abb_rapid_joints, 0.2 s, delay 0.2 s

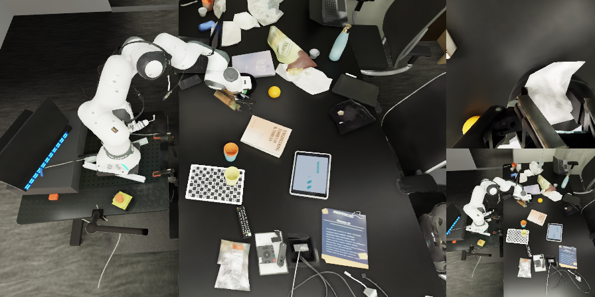R joints 46 40 -19 -105 59 151 -64, 603 352 153, 15 37 -92, -73 67 15, 46. Camera 461 -681 1495, 3 46 -89, 100 -7 0
MoveAbsJ [46.4,40.1,-19.1,-104.9,59.0,151.0,-63.6], vmax, fine, tool0;
g_MoveTo 46.5;

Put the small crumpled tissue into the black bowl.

MoveAbsJ [46.7,48.2,-18.6,-91.3,55.5,147.3,-59.3], vmax, fine, tool0;
g_MoveTo 7.1;
